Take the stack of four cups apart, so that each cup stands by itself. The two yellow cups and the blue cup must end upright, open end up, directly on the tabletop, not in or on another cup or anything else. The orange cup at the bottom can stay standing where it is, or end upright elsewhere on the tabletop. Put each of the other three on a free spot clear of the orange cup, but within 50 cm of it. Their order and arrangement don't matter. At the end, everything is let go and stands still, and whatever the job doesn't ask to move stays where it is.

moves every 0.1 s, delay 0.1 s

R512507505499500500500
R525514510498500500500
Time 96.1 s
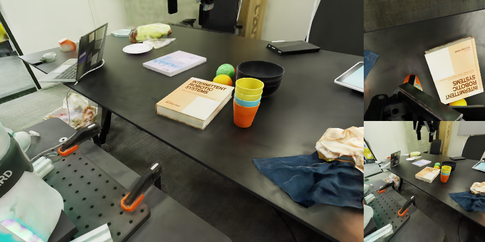C536 R502524367499599513434490575091e429413279

R529515512
R538519515497500500500
R544521516496500500500
R549522518496500499500
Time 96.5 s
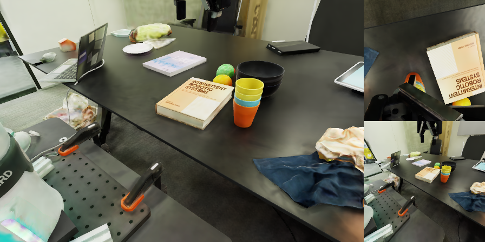C536 R508528369499599512435490575091e434413284

R542518515496499499500
R542519515496499499500
R543520516496499499500
R547521517496499499500
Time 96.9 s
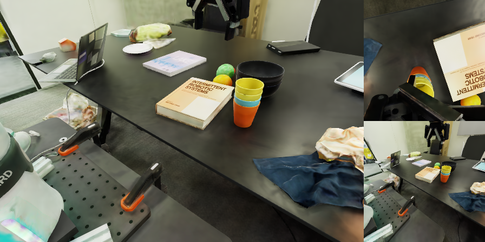C536 R518534373499600509436493576091e443413295

R541518514497499499500
R542521515497499499500
R543523515496499499500
R546525517496499499500
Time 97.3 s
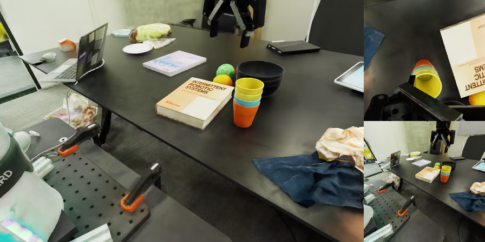C536 R529540378499600506436495577091e453417305

R539521514497499499500
R539525514497499499500
R537528513497499499500
R537529513497499499500
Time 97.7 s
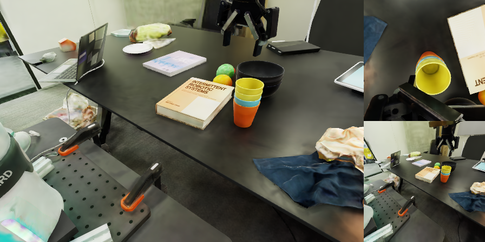C536 R538547381499600503436497577091e461421313

R535528512497498499500
R529526509497498499500
R523523507
R518519505
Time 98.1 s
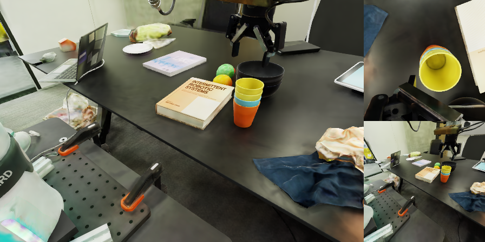C536 R544554384499600501436499577091e467426319

R515515504
R513511503
R513509502
R512509502
